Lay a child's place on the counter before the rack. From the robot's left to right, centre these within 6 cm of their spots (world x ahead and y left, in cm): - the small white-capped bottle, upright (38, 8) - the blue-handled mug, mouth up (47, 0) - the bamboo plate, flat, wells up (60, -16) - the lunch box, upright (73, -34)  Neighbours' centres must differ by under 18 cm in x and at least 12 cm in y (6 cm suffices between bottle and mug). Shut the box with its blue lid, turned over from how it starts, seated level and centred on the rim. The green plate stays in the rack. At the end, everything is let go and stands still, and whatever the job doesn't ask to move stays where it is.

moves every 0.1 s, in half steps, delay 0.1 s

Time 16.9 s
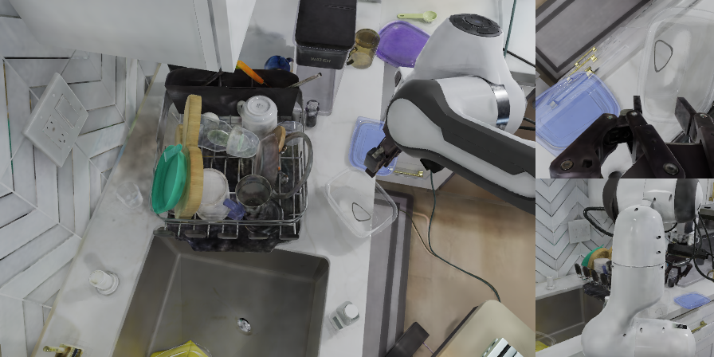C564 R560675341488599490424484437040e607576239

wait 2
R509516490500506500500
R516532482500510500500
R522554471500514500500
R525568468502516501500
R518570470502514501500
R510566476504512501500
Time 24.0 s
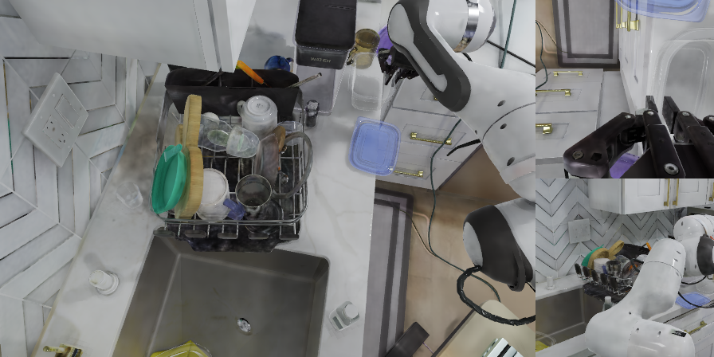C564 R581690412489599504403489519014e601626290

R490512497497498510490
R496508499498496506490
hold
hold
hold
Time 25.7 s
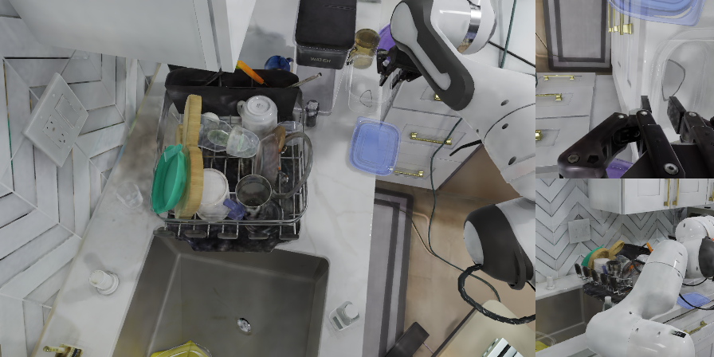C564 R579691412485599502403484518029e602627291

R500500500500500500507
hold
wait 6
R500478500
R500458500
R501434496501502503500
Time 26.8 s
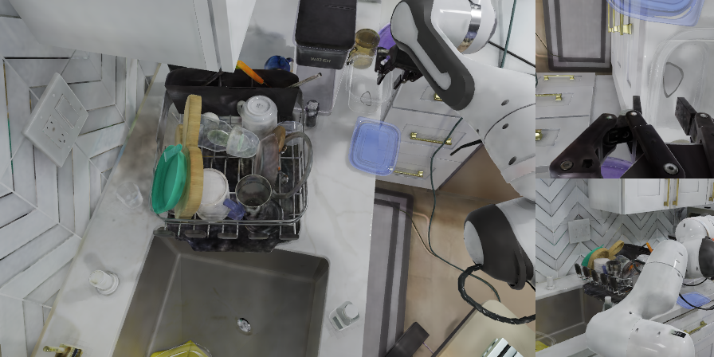C564 R579690412485599502403484518041e603627291

R503422497503502505500
R504432487503504511495
R505442477501504515495
R507458464502504521495
R508468456504504527500
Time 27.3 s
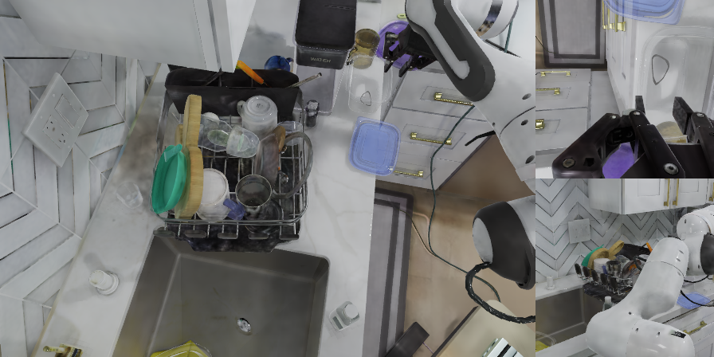C564 R580678412480598505404480518036e605623289

R508478442505502535500
R508484429506502540500
R511488413508502547500
R513488401511502552500
R516492385513504559500
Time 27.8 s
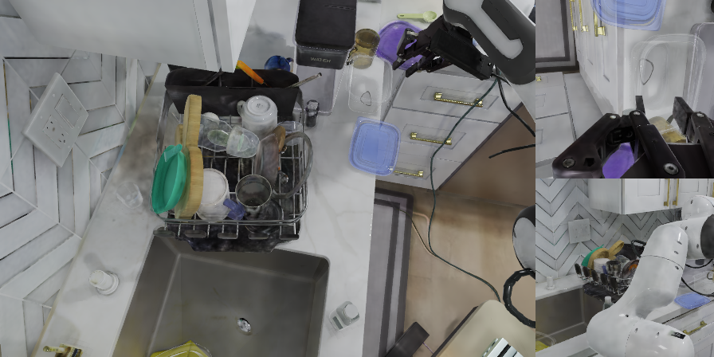C564 R583674408458590510412457519036e609607281

R519494374515504564500
R522500366518506569500
R523506362519508571500
R525516363519510571500
R523522362519508571500
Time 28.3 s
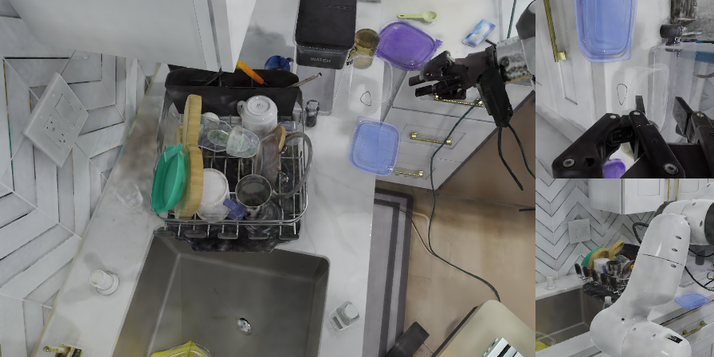C564 R588673392423561520441421514036e618592269

R519522369519508567500
R517520380517508564500
R510514402513506550500
R503510423511504537500
R496506453506504521500
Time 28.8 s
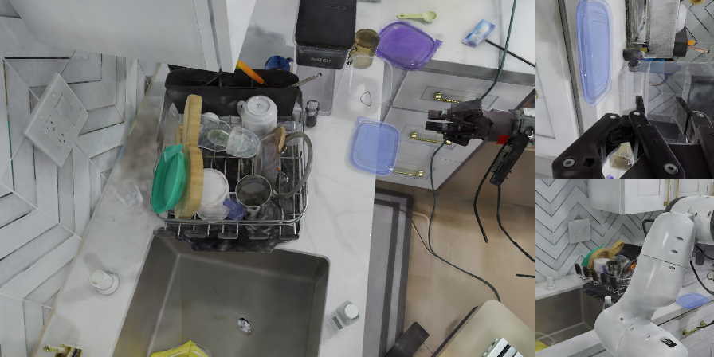C564 R593677373406521528480402506036e627590265

R490502474503502511500
R487500483
R488500486
R490502486
R494504487
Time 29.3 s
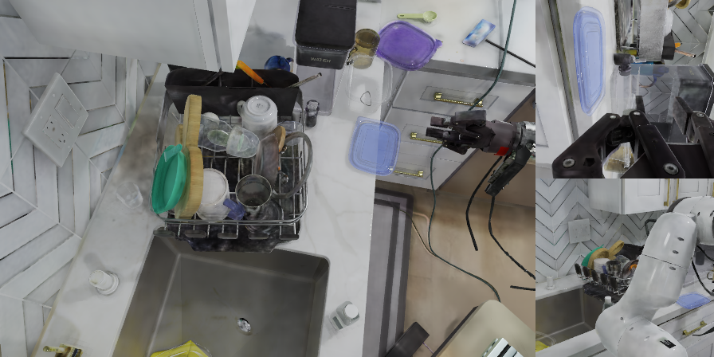C564 R593677370405514529487401504036e628590265

R495502488
R497502489
R499498491
R499496496
R501494498
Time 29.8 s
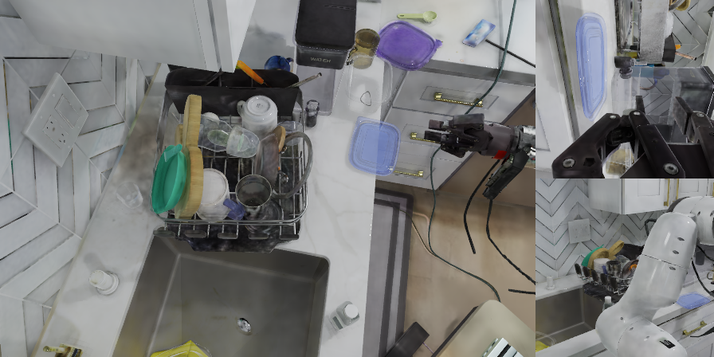C564 R592678369405513529488401505036e628590265

hold
hold
hold
R499504502
R499506502
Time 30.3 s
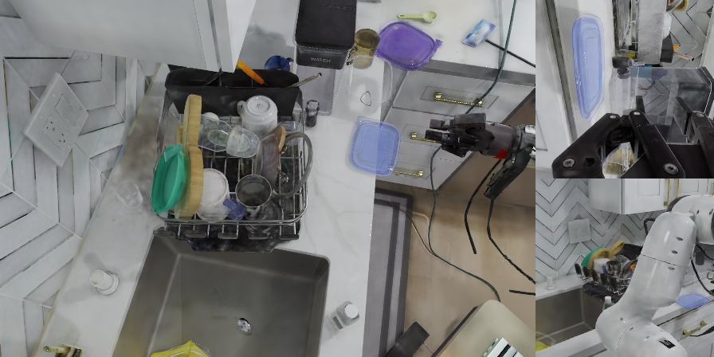C564 R592677368405513529487401504036e628589264

R499504502
R501504503
R501504503
R499504502
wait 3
R498524499501500503500
R497546497502498507500
R492586493505498512500
R490618491507498519500
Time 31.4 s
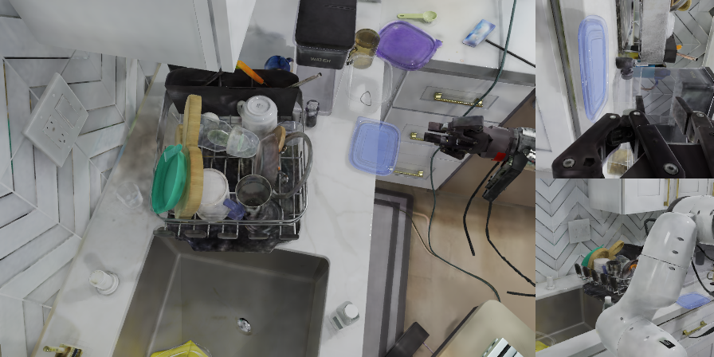C564 R592680368405513529487401505036e628591265

R487624489508496521500
R488616492509496524500
R481580507508496520500
R473546519508496515500
R465516524508496509500
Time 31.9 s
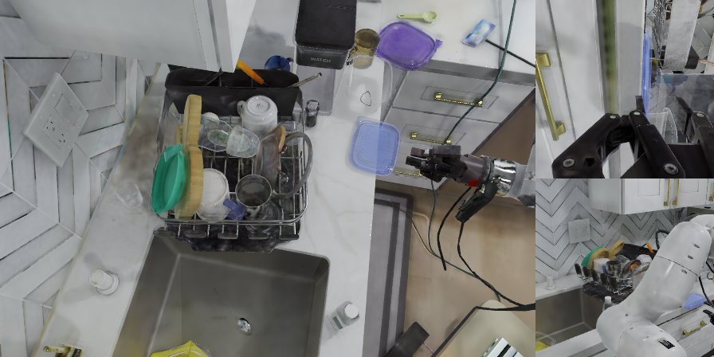C564 R588702364404504529497400504036e631602276

R458498526506496506500
R457494524507498504500
R457498522
R470506516
R484510512
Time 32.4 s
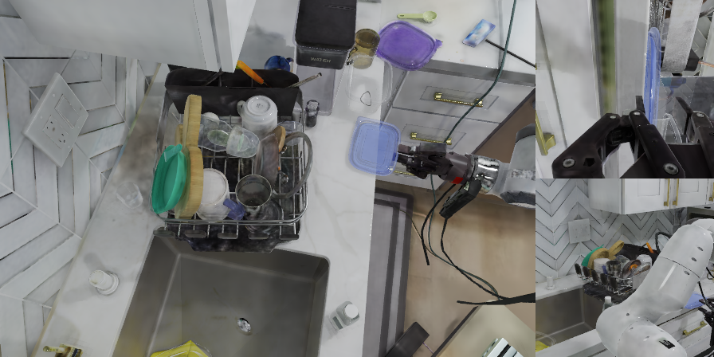C564 R581701367404500528500400501036e631605279

R495510509
R501510509
R501508509
R501508509
R501508509
R500506506
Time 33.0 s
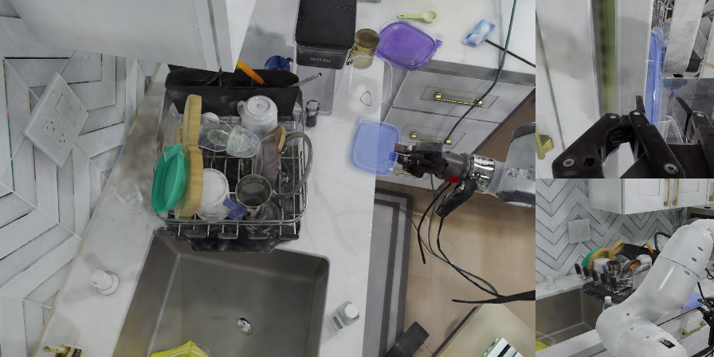C564 R580702368404500529500400501036e630605280

R499504504
hold
hold
R499496497
R501496496
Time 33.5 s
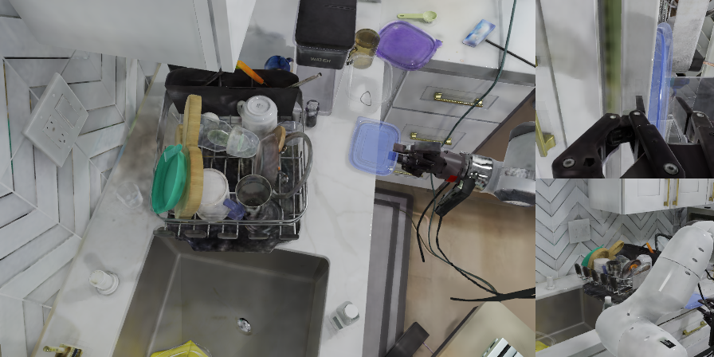C564 R579703369404500528500400500036e630607281

R501496496
R501496496
R501496496
R501496498
R501498498
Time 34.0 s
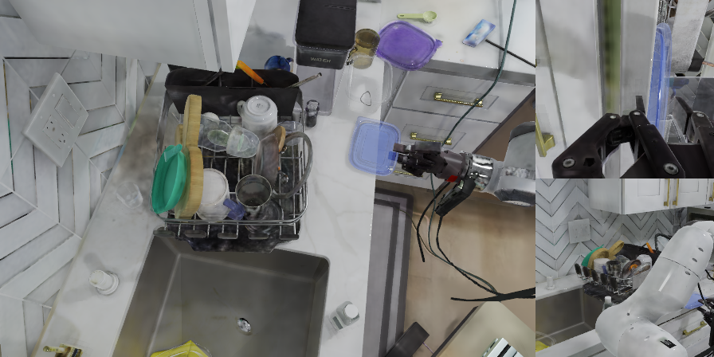C564 R580703369404500528500400500036e630607281

hold
hold
R501498498498500499465
R501498498498500499465
R501498498498500499468
R501498498498500499479
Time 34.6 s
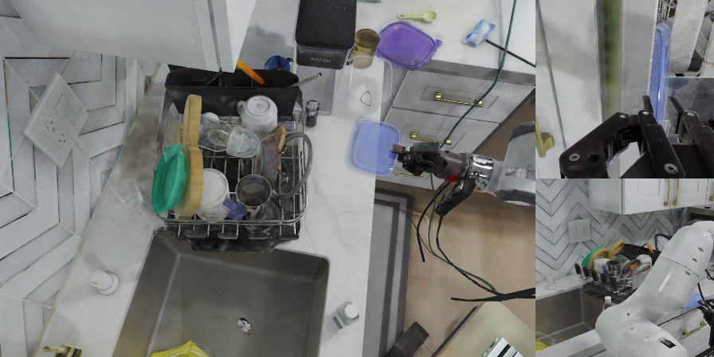C564 R580703369404500528500400500017e630607281

R499498497498500499489
R499498497498500499492
R499498497498500499492
R499498497498500499492
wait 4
R499484489
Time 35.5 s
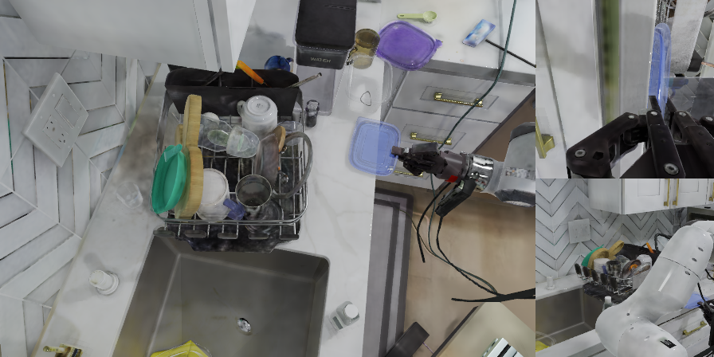C564 R580703369404500528500400500009e629606280

R496468480
R496440473491500503492
R496418472482500505492
R500386479456498511492
R504362487436498517492
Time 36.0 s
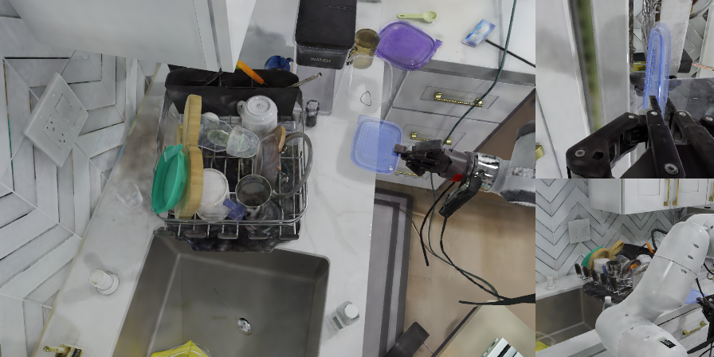C564 R579695366404500528503400507009e628600276

R508370501417498522492
R512386508407498523492
R516422516400496523492
R517452524398496524492
R517472533396496523492
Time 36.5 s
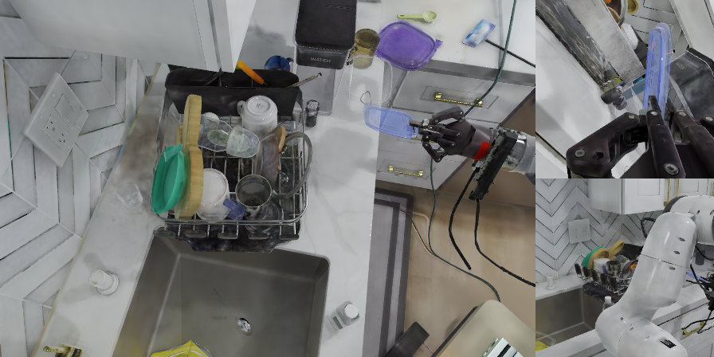C564 R580671368404499528518420558009e626589265

R518478543395494525492
R518480550395494525492
R519478552395492525492
R522484557395492525492
R523490560395492525492
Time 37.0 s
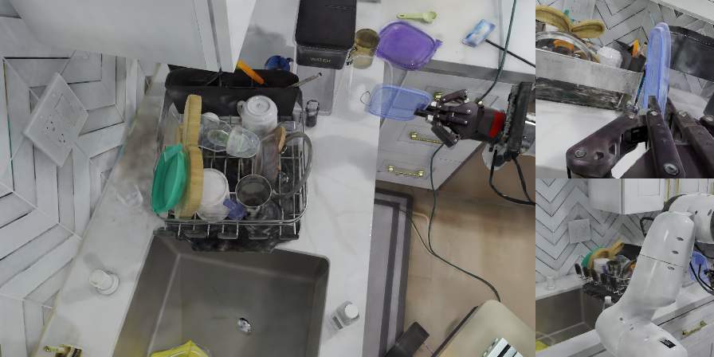C564 R582663373404500527526479594009e626589264

R525502565395492525492
R529512568395492525492
R532520571395490525492
R533526574395490527492
R534530576395490527492
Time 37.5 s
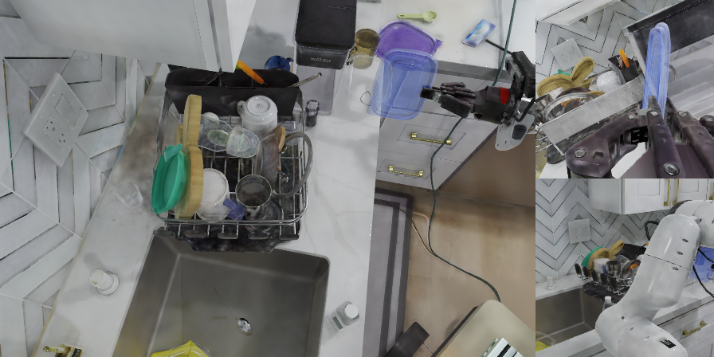C564 R586660383403501525523548585009e628593269

R536532577395490525492
R536534577395490525492
R535532574398490524492
R533530567409490521492
R529530560421490519492
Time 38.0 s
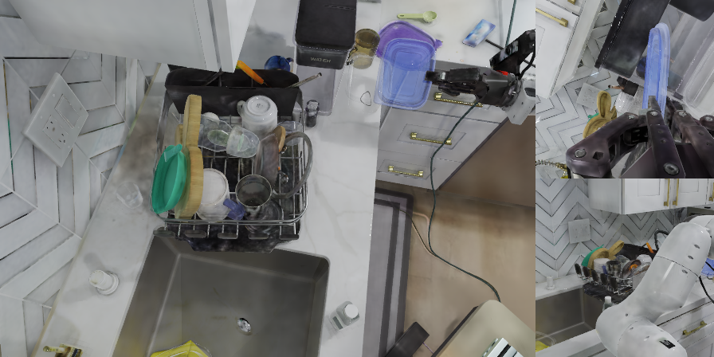C564 R591662395403501524509593535009e631603278

R525528546441490515492
R520526536456490511492
R516522522475492507492
R515520513488492505492
R512518508495492503492
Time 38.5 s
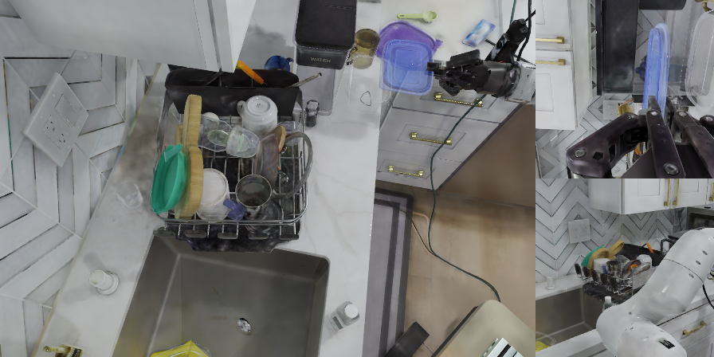C564 R593664402402501522501600501009e633611283

R511516504497494501492
R511516504499494502492
R510516501
R510514503
R505510504
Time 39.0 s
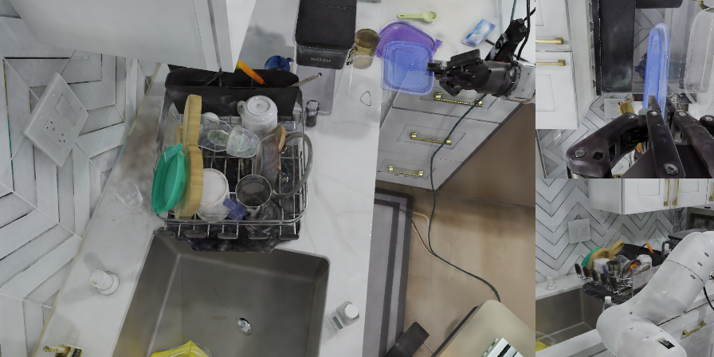C564 R594665403402500520500600499009e634614284

R501504503
hold
R496496501
R498494499
hold
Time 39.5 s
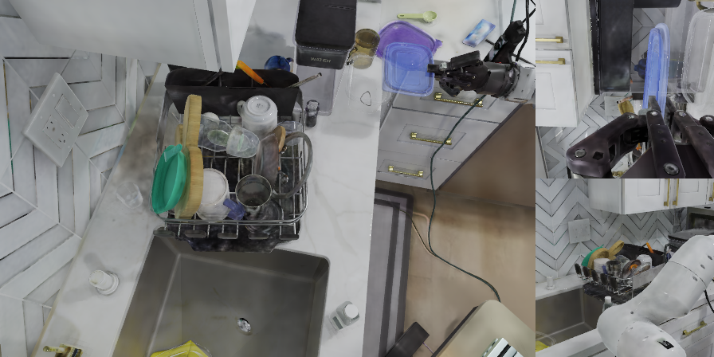C564 R595666403402499518499600500009e635616286

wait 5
R483510507499502497492
R467518517499502496492
R444532530498502493492
R427542544499502489492
R433542544499502491492
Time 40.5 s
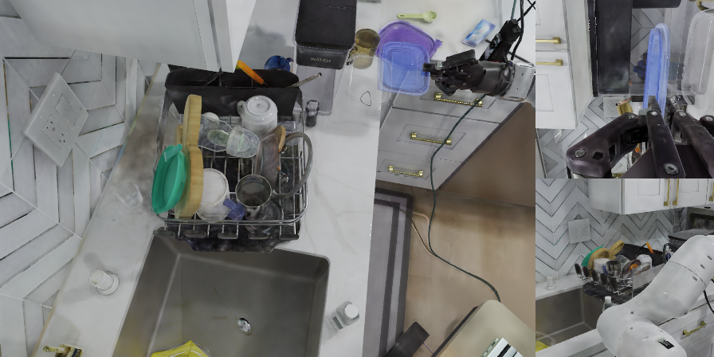C564 R591667405402501519500600499009e634617286

R440542544499502491492
R452538544501502492492
R464534541500502494492
R472534535
R478534531
